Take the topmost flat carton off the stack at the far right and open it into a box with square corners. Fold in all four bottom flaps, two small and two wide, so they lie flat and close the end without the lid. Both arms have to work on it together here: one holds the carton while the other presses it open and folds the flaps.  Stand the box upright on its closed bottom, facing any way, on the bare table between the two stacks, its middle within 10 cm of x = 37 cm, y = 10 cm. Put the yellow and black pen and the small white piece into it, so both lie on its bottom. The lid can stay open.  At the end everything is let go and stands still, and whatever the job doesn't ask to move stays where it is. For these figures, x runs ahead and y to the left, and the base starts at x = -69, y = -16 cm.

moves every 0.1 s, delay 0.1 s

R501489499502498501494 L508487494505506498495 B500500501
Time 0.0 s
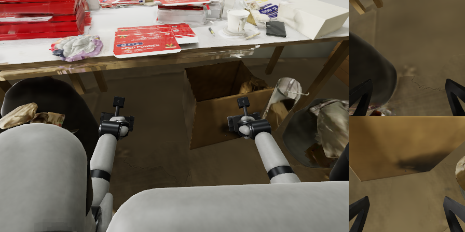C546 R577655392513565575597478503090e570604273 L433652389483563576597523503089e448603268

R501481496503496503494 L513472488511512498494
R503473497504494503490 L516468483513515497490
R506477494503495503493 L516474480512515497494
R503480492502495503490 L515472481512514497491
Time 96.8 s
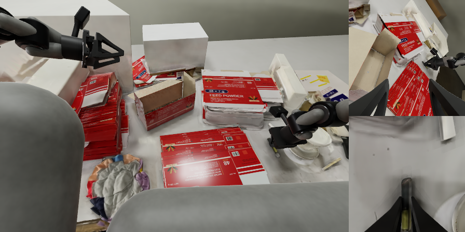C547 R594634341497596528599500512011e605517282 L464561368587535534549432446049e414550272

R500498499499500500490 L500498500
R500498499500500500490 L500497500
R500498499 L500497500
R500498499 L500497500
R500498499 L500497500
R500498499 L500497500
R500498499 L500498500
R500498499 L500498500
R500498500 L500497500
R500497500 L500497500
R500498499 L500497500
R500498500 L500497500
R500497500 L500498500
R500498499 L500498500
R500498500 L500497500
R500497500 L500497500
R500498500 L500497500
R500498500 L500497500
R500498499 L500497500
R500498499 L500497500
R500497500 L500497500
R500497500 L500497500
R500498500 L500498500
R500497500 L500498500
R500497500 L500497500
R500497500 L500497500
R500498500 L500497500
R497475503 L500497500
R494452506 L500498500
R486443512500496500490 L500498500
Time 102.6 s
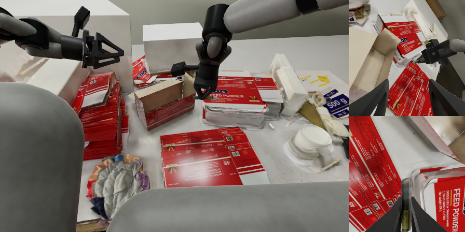C547 R525595366498600509516492598011e562500299 L464561368587535534549432446049e414550272

R479498517502488500490 L500497500
R477499524503485500490 L500498500
R482498520503488500490 L500497500
R480499518502488500490 L500497500
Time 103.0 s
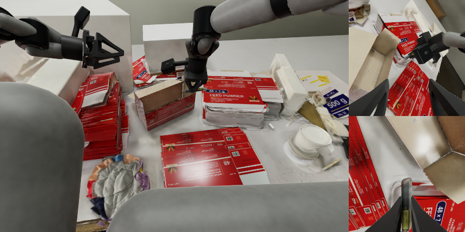C547 R518596373497599512501488599011e557503301 L464561368587535534549432446049e414550272

R478499525503485500490 L500497500
R481498522503488501490 L500498500
R480500519502488501490 L500497500
R478501525503485500490 L500497500
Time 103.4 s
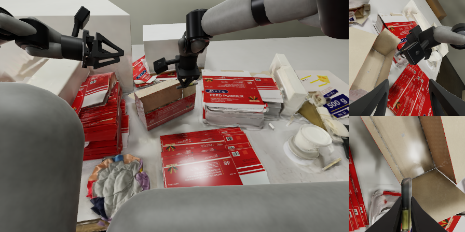C547 R510598382494599515481484597011e551509304 L464561368587535534549432446049e414550272

R482499520503489500490 L500497500
R483509512501491500490 L500497500
R484517513501490500490 L500498500
R489527509501494500490 L500497500
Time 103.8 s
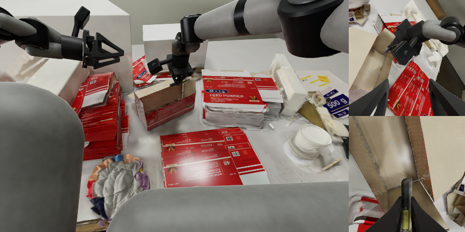C547 R504602391492598518466480592011e545517307 L464561368587535534549432446049e414550272

R493533501 L500497500
R495526499 L500497500
R497524501 L500497500
R499527503 L500497500
